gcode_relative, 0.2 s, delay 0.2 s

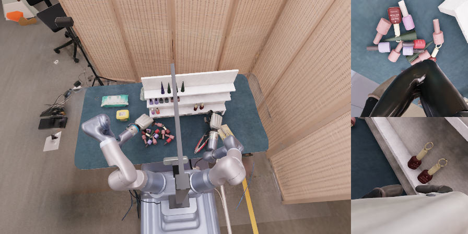R 462 -224 120, 67 62 -40, 73 -46 51, 21, tips -11 94 114, -30 115 140, -36 77 107, -45 70 82, -59 66 70. L 368 166 152, -8 -30 -95, 80 -59 12, 32, tips 0 90 117, 17 119 145, 21 79 91, 37 76 80, 50 77 62. Camera -143 14 1289, 46 -1 -89, -4 -100 0

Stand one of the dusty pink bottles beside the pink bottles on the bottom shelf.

T1 G91 G1 X-8.7 Y5.4 Z-4.4 A-9.0 B2.1 C3.8 S27.7
T2 G91 G1 X-10.3 Y-8.1 Z-21.0 A2.1 B5.9 C-8.0 S39.0
